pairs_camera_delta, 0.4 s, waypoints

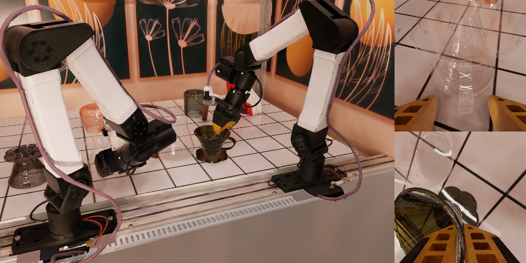R 66 -2 1012, -44 88 20, 54 8 84, 5. L -225 86 904, -52 24 82, 79 -23 57, 54. Camera 467, 1 -92 -39

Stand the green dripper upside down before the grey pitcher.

R: position x=+10 y=-46 z=-47 rotation rx=-1.4 ry=+1.0 rz=+7.1 grip=-5 | L: position x=+17 y=-24 z=-39 rotation rx=+0.4 ry=+4.3 rz=-5.1 grip=+1
